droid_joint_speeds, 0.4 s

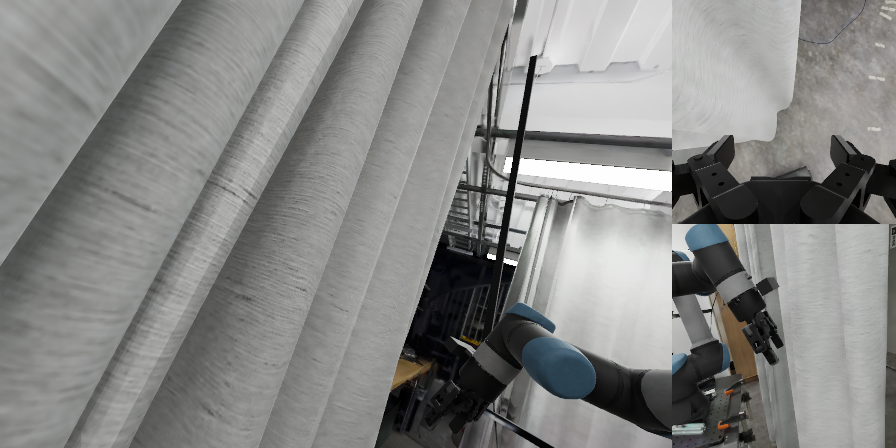R joints -240 -110 123 -119 -76 -39, 367 -244 306, 34 -10 -93, -32 -95 -1, 85. Camera 231 460 473, 66 -72 21, -73 -55 40

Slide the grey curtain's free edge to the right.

[-0.12, 0.27, -0.10, -0.17, 0.45, -0.46, 0.00]
